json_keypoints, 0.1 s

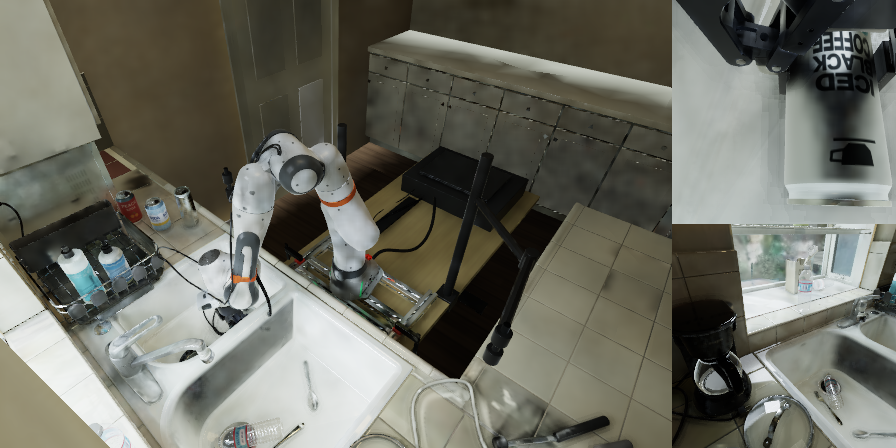R 383 -162 -176, -3 13 -99, 27 -95 -14, 57. Camera 741 616 1001, -56 -51 -66, -67 74 0
{"arm": {"points": [387.2, -177.8, -56.8, 372.5, -125.0, -170.3, 393.6, -198.5, -181.0]}}

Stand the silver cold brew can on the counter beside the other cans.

{"arm": {"points": [387.0, -184.3, -2.9, 372.0, -131.7, -116.4, 393.0, -204.6, -127.1]}}
